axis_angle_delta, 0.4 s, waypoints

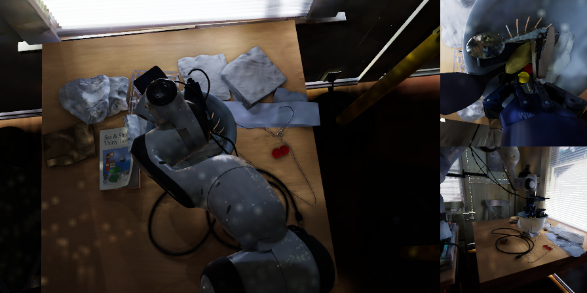R 672 111 131, -1 1 -100, -98 -20 1, 31. Camera 343 34 1265, 24 -4 -97, -16 -99 0

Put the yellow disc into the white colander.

position: 0.0 -0.1 0.1; rotation: 0.07 -1.00 0.04 0.3; gripper: 0.0
